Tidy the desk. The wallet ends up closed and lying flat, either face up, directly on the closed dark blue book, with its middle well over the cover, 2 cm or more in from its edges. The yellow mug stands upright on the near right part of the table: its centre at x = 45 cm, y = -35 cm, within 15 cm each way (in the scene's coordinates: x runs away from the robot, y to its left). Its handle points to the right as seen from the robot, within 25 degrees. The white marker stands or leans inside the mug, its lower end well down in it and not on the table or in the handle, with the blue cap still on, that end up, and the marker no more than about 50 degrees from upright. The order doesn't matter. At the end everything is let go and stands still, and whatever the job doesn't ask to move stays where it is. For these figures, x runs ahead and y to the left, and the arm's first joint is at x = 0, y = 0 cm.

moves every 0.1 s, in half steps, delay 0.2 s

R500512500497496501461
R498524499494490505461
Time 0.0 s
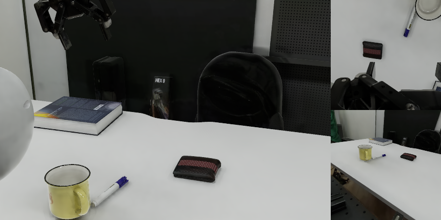C520 R465542448529595514407525526084e435448324

R496552501486478510462
R493576502483468516476
R490614505475454526491
R489642507472444531500
R487664509471434539500
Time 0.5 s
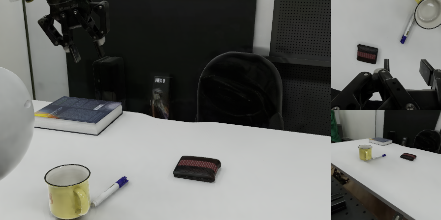C520 R464549447524597509404523514046e437448328

R486676510472430544500
R486676512476428545500
R487670515480430544500
R489644522486438540500
R490622524489448536500
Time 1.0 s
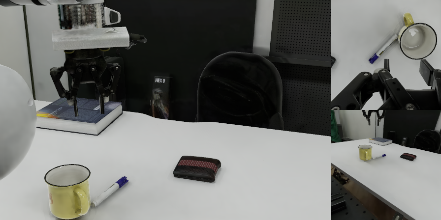C520 R462579445499600495405497470045e446450348

R496586526494462527500
R499558525497474522500
R498528520500484515500
R495506515501492509500
R494492513502496507500
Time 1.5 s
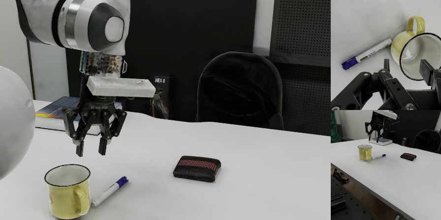C520 R461600446484598485420478445045e454457367

R493488510503498505500
R493488508503500505500
R496490505
R499490504
R500492500
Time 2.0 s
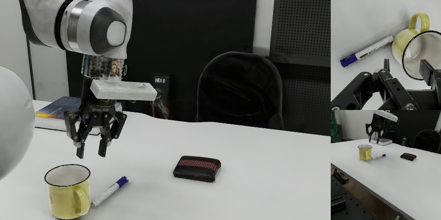C520 R461601447482597485421477443045e455459369

R500494500
R499496497
R497496497
R499496497
R499496497
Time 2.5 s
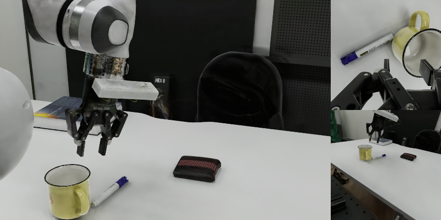C520 R461601448481597486422476443045e455459369

hold
hold
hold
hold
hold
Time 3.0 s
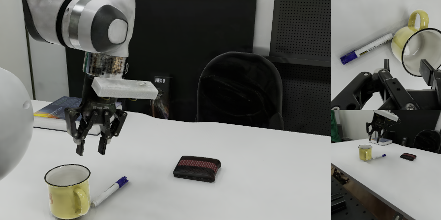C520 R461600448481597486422476443045e455458369

R499502496
R499510496
R497516495
R494534492500502500500
R490552491500504500500
R488568492
R487580494500506500500
R487574500
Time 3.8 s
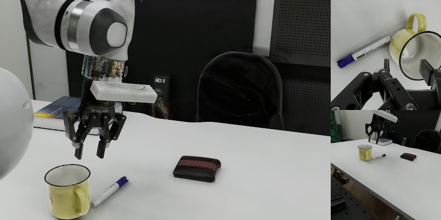C520 R460602446480597485421475443045e455459369

R491564503
R493544508
R496530511
R496520513
R498516514
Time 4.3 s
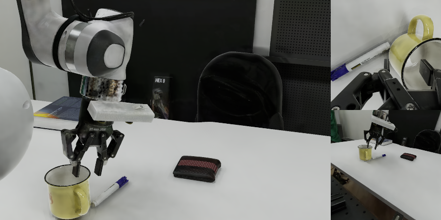C520 R458611443479597484421474445045e457462373

R496516513503504499460
R496516513503504499460
R496516511503502499460
R498514508501502498470
R498510506501502498486
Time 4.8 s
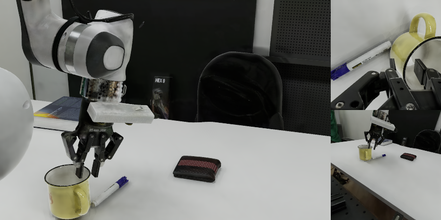C520 R458612444479597486420475445023e457462374

R501508503500500500492
R502508501500500500492
R502508501500500500492
R502508501
R502508501
R502508501
R502508501
R502506501
R502508501
R502508501
R502498501
R502488501
R509468499
R515446498500498500492
R543428490500494500492
R569410479500490500492
R612408463501482498493
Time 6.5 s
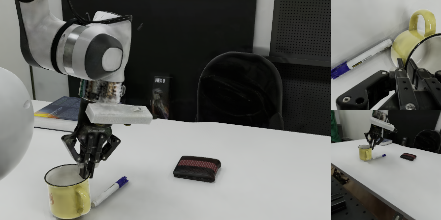C520 R458612445480597486420476446008e457462374

R643414450501476498493
R663426439499470497493
R669440435499468497493
R668450437499468497493
R664456437499468497493
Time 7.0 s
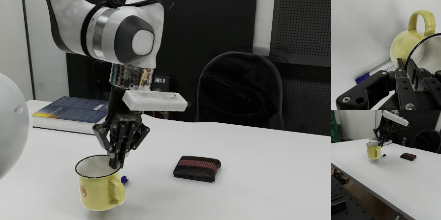C520 R478604441481597486425476438008e460459368

R663460441497468497493
R662466443496468499493
R663474446496468499493
R667480447496468501493
R667486447494468500493
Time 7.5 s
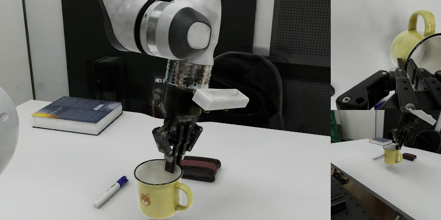C520 R508601431485598484435478427008e468460365

R669488447494468500493
R669492447494468500493
R669494447494468500493
R665500448493468502493
R660504451493470502493
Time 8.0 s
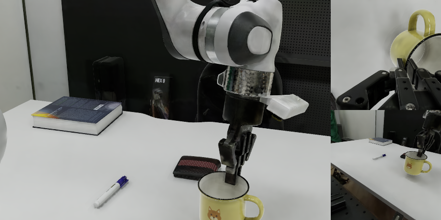C520 R538603422488598482448479417008e479466366

R634510458493474502493
R611516465494478500493
R575516475494484500493
R548514481494488500493
R529502488494490500493
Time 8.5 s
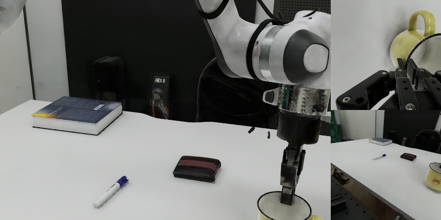C520 R562611415490598481460478411008e491475368

R519502485494490500492
R515504484494490500492
R515506484494492500492
R515506484494492500492
R515506484494492500492
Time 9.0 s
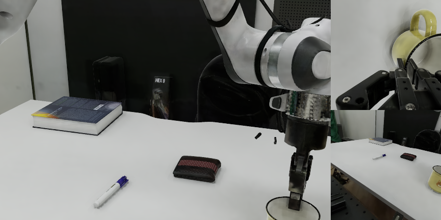C520 R564613415490597480461478411008e493478369

R515506484494492498532
R515506484496492499532
R514506483496492499532
R515500484496492499522
R514490488496494499510
R513480491
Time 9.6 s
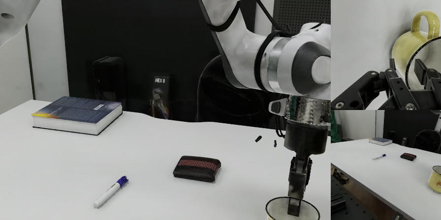C520 R564615415490597479462476410035e494480370

R506480495
R499484496
R493488496
R491492495
R491492495
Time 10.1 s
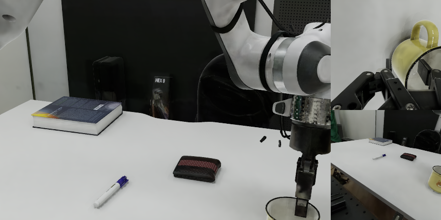C520 R567614414492597478464476410040e495480370

R492494498
R492496498
R494498498
R494502498
R494502498
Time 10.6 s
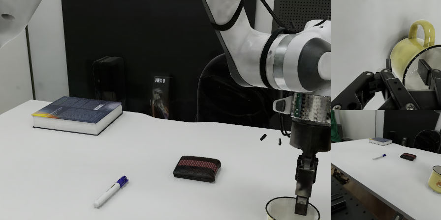C520 R567613414491597477464475410040e495480370

R494502498
hold
hold
hold
R503500503
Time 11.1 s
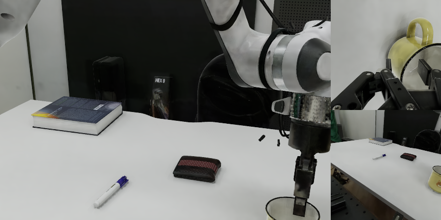C520 R566613413491597477464475410040e494479369

R503502503
R503502503
R501502503
hold
hold
hold
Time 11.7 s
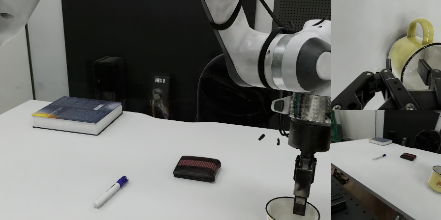C520 R566613413491597477464475410040e494479369

R501492503
R503484505
R496466513500504500500
R488448519498510499500
R460436534494524498505
R435430547490536497505
R396444564485554495505
R366460574481566492500
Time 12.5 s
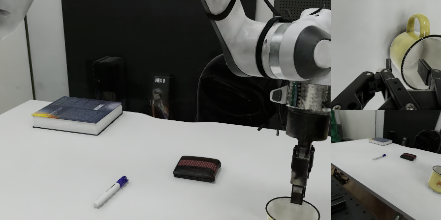C520 R564607416492597477459476412043e492477369

R341482581478578491500
R328496583476584489500
R324506582477586487500
R326510582475588486500
R330514582474588484500
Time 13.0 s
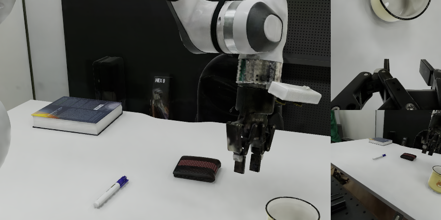C520 R540602431489594469425471440045e481473375

R334518583474588484500
R337528586472586481500
R340536591470586480500
R347544595469584480500
R350550598469582480500
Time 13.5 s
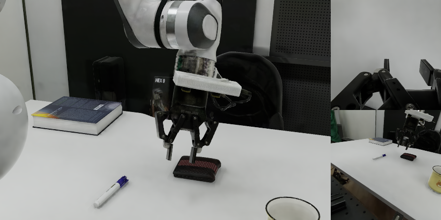C520 R506603445484591461403479491045e470475384

R371550592472572483500
R389548583476562484500
R419540565480546490500
R442530551485536493500
R468518536490524499500
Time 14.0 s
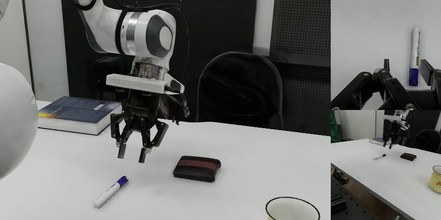C520 R480610458479587455407497536045e463483394

R485510527495516503500
R494504521496512505500
R495502517498510506500
R491504516498508508500
R490506514498508508500
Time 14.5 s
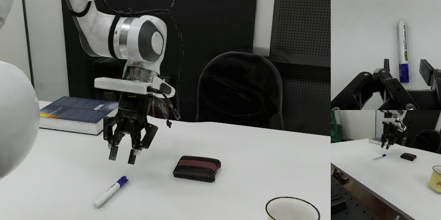C520 R475613462479586453411502545045e461488398

R493506515498506506500
R498506512
R500504508
R499500504
hold
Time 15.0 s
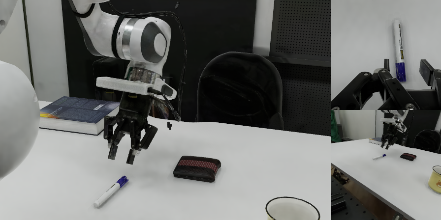C520 R474613464474585453412500548045e462490399

R498496499
R499496497
R499496497
R499496497
R499496497
R499496497
R499496497
R499496497
R496508492500496500500
R495520488500494500500
R491548476500490500500
R487574467501486498500
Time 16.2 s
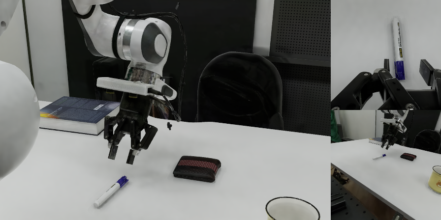C520 R474614464474585453412500548045e461492399

R486586462501486498500
R489588461503486499500
R495568469503488499500
R503548478503490499500
R506526487503490499500
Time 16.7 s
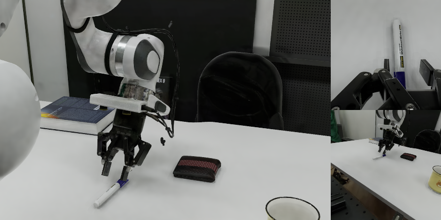C520 R470624459475584452411500546045e460493400

R508516494504492499500
R509512497504492499500
R509512497504492499500
R509512497503492499460
R508512496503492499460
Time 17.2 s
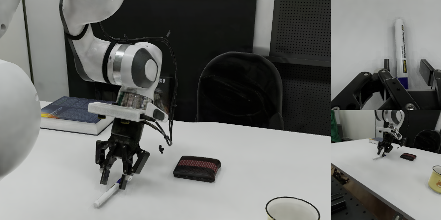C520 R470627457476584451411500545045e460494401

R508512494503492499460
R506508495502494501471
R503504497500498500485
R505504497500498500486
R503504497500500500486
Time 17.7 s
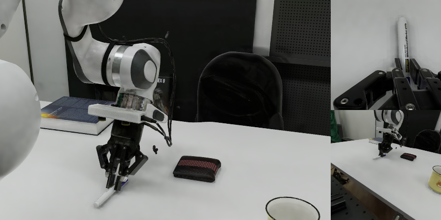C520 R470628457478585451409500542015e460494401

R503504497
R503504497
R503504497
R503504499
R503504499
R503504499
R503504499
R503504499
R503494499
R503486497
R513462491504498501490
R523438486510494503490
R546406472520488510490
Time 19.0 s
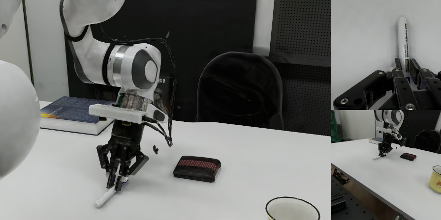C520 R471628457478585452409500542015e461493400

R564380461527482515490
R587368443538474518490
R601366429546468520490
R609376417550464522490
R611386413552462520490
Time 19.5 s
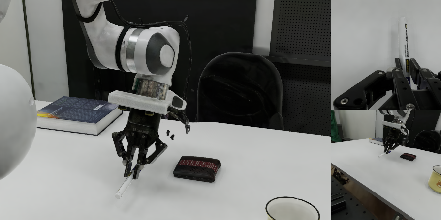C520 R484616453477590462405488530015e465481391

R610398415557460520490
R608404422559460518490
R608412427560460516490
R611414432563460513490
R614420435564460511490
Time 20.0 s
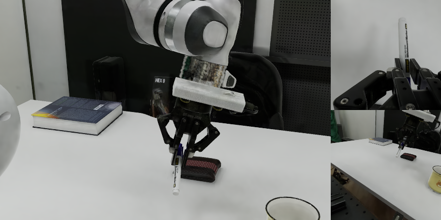C520 R511600436475596487404474495015e471464369

R619424438565460507490
R623434442566458504490
R628440445567458500490
R617450454563462499490
R607454466559466499490
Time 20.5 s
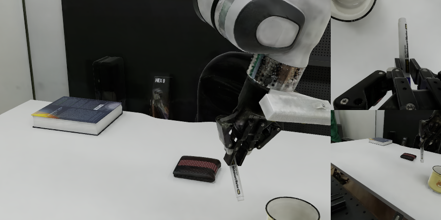C520 R536590419471594515412480458015e476458354

R585462490546474500490
R566470510537482501490
R541478529524490503490
R523480541517494505490
R512478543513498506490
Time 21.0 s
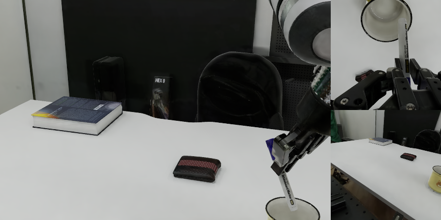C520 R553587406470589534422498438015e481459347

R509476545512500508490
R509474540512500508490
R509474538512500508490
R511480533509500505490
R510488522505500504490
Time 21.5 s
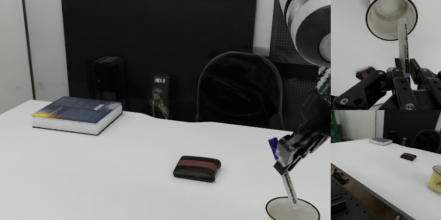C520 R554586408468588537423499436015e483460347

R505496512
hold
hold
R499500496
R499498496
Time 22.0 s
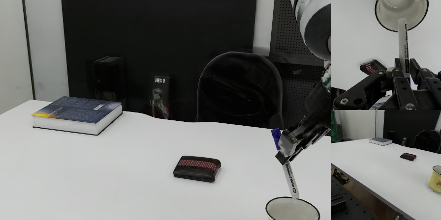C520 R555584412466585540423499436015e485461348

R499498496
R499498497
R497498497
R496498499
R496498499
R496498499
R499508497
R499520496
R502550492
R505580491
R512606489
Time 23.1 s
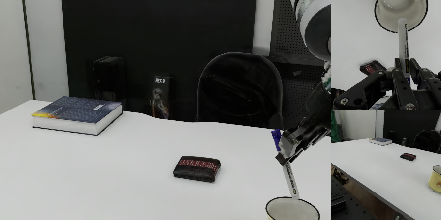C520 R555585412466586539423499436015e486462349

R514622490
R516616490
R517600493
R520568498
R520542502
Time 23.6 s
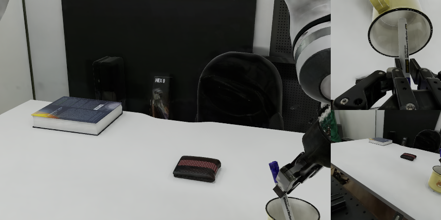C520 R555602409466586538423498436015e492467351

R519522506
R517510507
R515506507503502497520
R513506506503502497520
R511508505503502497520
